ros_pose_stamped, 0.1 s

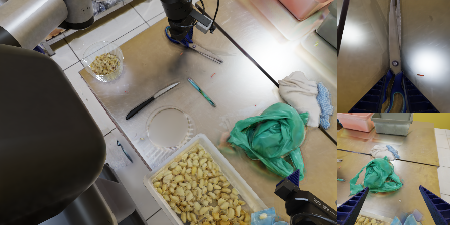R 439 -315 256, 79 23 -57, 28 -96 1, 103. L 549 254 19, 20 -26 -94, -92 -37 -10, 36. Camera 166 -143 785, 20 26 -94, 82 -58 1
right_pose: {position: {x: 0.4393, y: -0.3147, z: 0.2558}, orientation: {x: -0.876, y: -0.129, z: -0.461, w: 0.062}}
right_gripper: {position: 0.1034}
left_pose: {position: {x: 0.5487, y: 0.2542, z: 0.0190}, orientation: {x: 0.813, y: -0.558, z: 0.159, w: 0.048}}
left_gripper: {position: 0.0356}

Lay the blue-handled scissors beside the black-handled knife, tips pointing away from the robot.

left_pose: {position: {x: 0.5441, y: 0.2493, z: 0.0361}, orientation: {x: 0.817, y: -0.552, z: 0.159, w: 0.047}}
left_gripper: {position: 0.0000}
